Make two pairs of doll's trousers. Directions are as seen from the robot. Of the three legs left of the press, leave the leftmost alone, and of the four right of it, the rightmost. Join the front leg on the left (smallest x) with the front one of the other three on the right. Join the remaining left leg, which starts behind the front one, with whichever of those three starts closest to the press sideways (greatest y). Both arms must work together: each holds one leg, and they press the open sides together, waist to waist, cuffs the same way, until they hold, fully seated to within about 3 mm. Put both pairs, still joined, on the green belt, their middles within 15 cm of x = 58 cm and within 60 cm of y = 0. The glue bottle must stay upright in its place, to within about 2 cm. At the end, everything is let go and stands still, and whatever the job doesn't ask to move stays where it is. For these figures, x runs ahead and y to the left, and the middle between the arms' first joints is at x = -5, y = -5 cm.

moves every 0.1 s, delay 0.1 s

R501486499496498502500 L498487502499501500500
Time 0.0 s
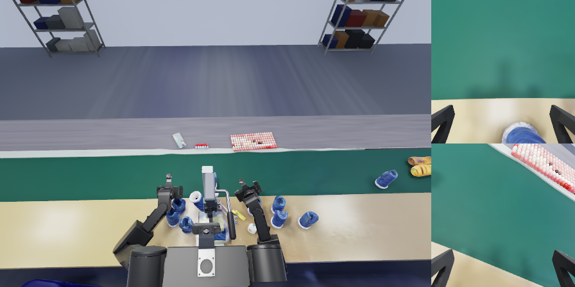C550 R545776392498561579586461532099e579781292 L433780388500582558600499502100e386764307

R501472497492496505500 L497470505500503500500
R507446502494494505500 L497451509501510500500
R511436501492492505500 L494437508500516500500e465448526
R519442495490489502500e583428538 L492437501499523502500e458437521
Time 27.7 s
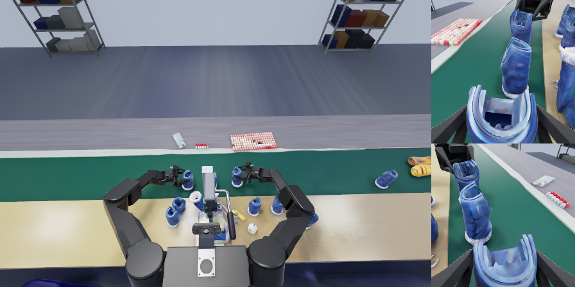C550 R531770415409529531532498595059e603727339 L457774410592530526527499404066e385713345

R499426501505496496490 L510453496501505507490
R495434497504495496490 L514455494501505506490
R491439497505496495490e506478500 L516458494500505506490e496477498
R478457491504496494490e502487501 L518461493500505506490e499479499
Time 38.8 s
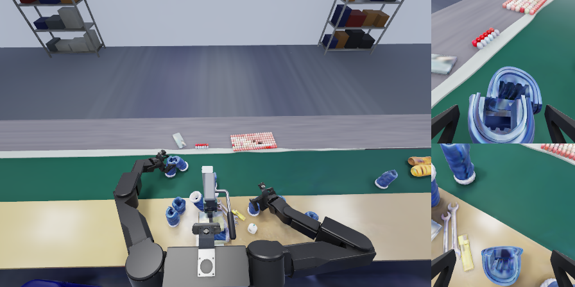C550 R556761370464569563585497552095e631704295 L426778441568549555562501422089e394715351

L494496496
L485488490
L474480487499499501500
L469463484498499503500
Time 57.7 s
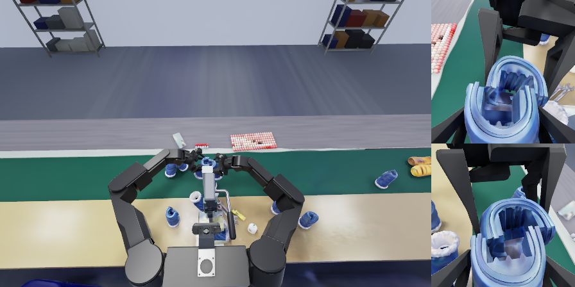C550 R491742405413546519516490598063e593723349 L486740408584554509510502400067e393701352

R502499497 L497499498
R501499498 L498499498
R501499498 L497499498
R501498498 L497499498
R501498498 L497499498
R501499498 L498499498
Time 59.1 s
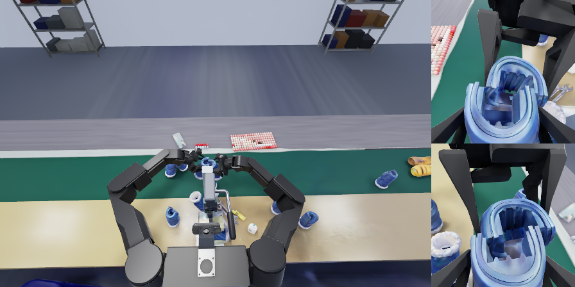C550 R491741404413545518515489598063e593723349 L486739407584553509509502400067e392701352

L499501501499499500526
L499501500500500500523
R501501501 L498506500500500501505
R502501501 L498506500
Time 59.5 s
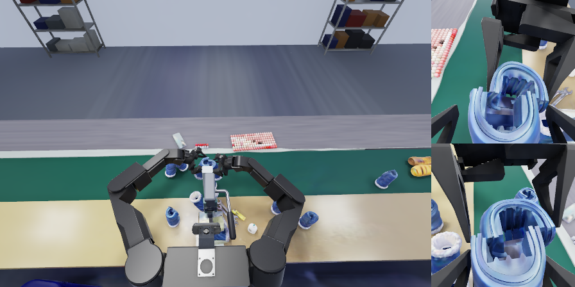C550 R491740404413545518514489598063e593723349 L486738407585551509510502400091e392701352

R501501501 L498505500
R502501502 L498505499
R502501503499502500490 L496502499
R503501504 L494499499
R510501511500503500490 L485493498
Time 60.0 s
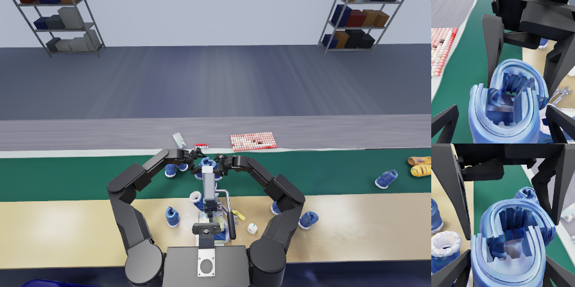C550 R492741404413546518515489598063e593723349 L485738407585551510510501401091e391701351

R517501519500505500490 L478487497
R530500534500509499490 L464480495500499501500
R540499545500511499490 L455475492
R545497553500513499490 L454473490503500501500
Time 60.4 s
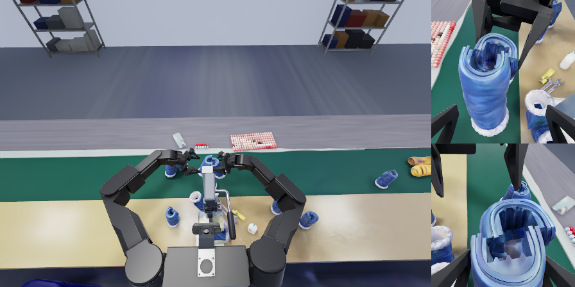C550 R499742413415547524521490597063e594721348 L472736404585553508510499401091e384699345

R547498555500514499490 L458479489503500501500
R540509546501512500490 L473486490
R531518538501510500490e493507504 L482488493501500501500
R517537522499506500490 L494489497
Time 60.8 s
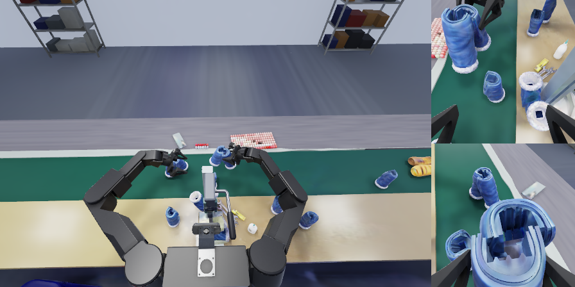C550 R514745429420548536534487593063e594719349 L459732400584554509511500401091e375696338

R504550513498504503490 L499489500e498499498
R498565502497501501490 L502491501e500501500
R499567501497501500490 L504490501
R499558500497501500490 L503497499
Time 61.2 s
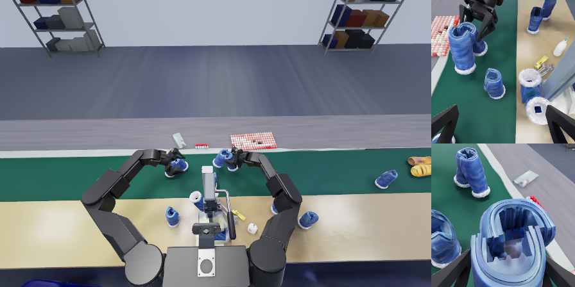C550 R518766434421547540538487592063e589726350 L457730400583555510511501401091e374695336

R498551500 L503498499
R497537500 L502498499
R497529499
R497518499
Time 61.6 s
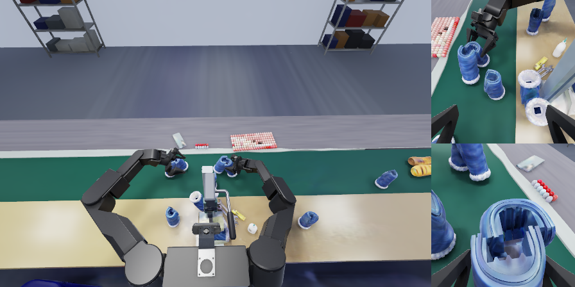C550 R518780434421547540539488591063e585731351 L457730399583555509510501401091e374695336

R497513499
R496509499
R496507499
R495505498
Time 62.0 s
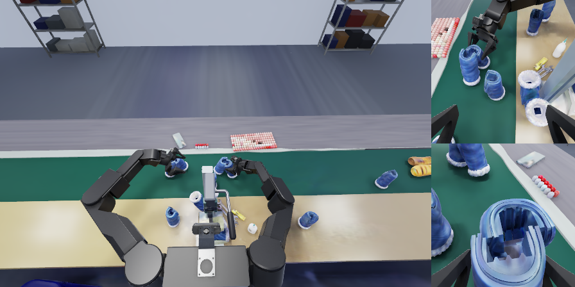C550 R518783434422547540539488591063e584731351 L457730399583555509510501401091e374695336

R496505498
R495505498
R495505498
R496504498
R498504499
R500504499
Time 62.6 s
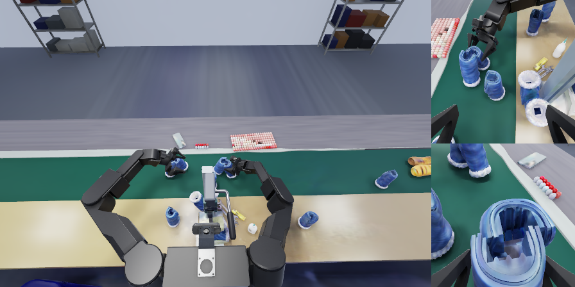C550 R517783434421547539539488591063e583732352 L458730399583554509510501401091e374695336

R500504499
R500503499
R500503499
R500503499
R500503499
R500503499
R500503499
R500502499
R500502499
R500502499
R500502499
R501502499500500500530
R501502499500500500530
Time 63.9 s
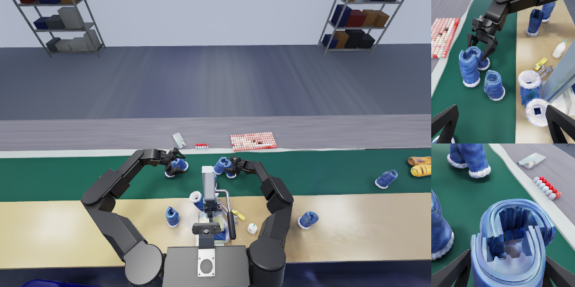C550 R517783434421547540539488591064e583732352 L458730399583554509510501401091e374695336

R500502499500500500526
R500492503501500501507
R500487506
R500487506
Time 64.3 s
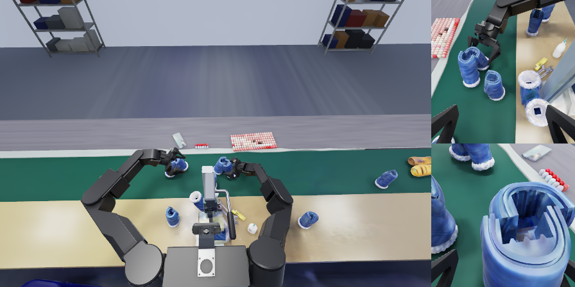C550 R517787432422549538538490592091e583733351 L458730399583554509510501401091e374695336

R500489506
R502493501
R503495499
R512490495
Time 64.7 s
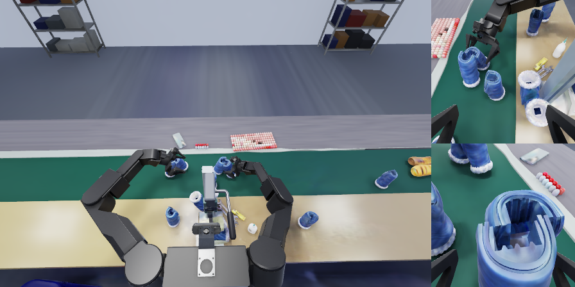C550 R517785433422549538538489592091e584732351 L458730399583554509510501401091e374695336

R519484491
R530474488500501498500
R533467485499501496500
R525461485499500496500
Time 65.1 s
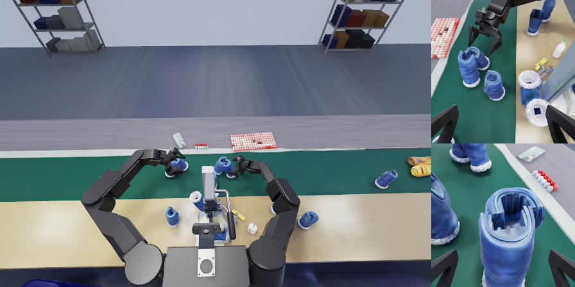C550 R527777429424553539539490591091e592729347 L458730399583554509510501401091e374695336

R517459488499500495500
R508463493501499496500
R503469496501498497500
R503485498
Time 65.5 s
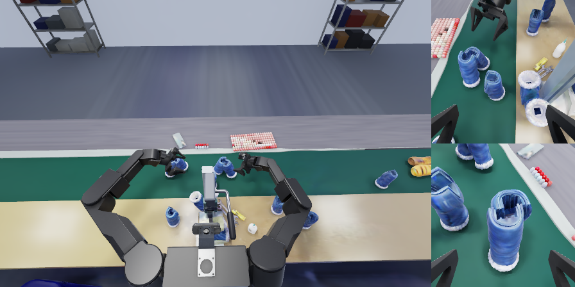C550 R532765426428559536538490592091e600724343 L458730399583554509510501401091e374695336

R503494499
R503498498
R503499498
R503499498
R503499498
R503500499
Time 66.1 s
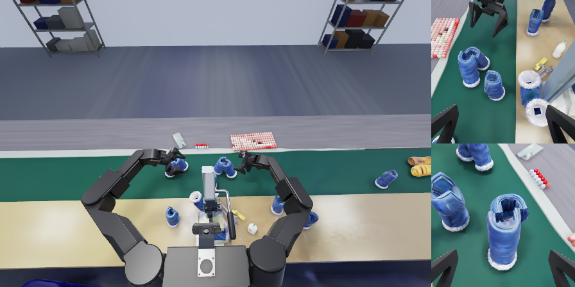C550 R532764426428559537538489592091e600723343 L458730399583554509510501401091e374695336

hold
hold
hold
hold
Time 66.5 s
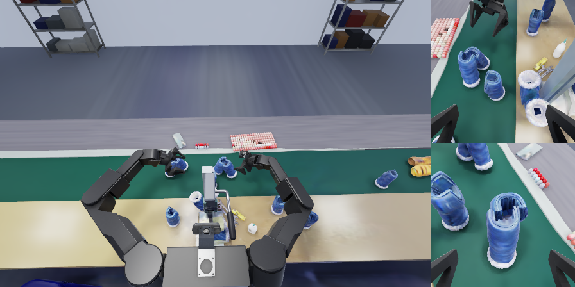C550 R533763426428559537538489592091e601722343 L458730399583554509510501401091e374695336

hold
hold
hold
hold
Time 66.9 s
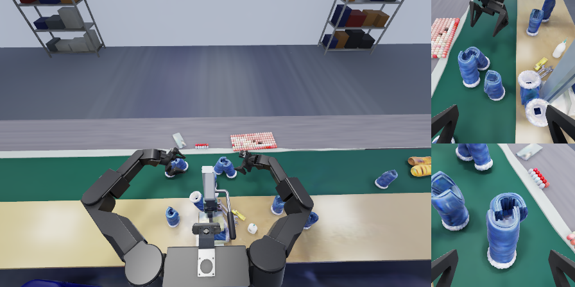C550 R533763426428559537538489592091e601722343 L458730399583554509510501401091e374695336

hold
hold
hold
hold
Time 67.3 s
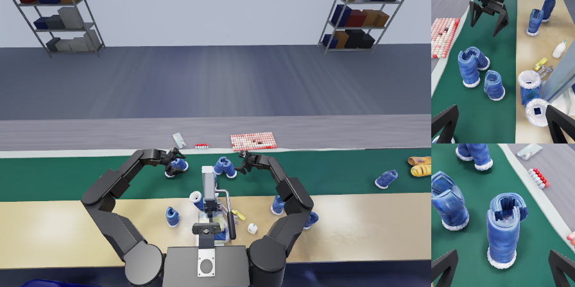C550 R533763426428559537538489592091e601722343 L458730399583554509510501401091e374695336

hold
hold
hold
hold
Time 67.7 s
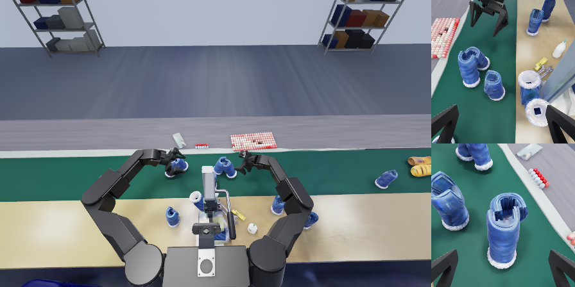C550 R533763426428559537538489592091e601722343 L458730399583554509510501401091e374695336

done
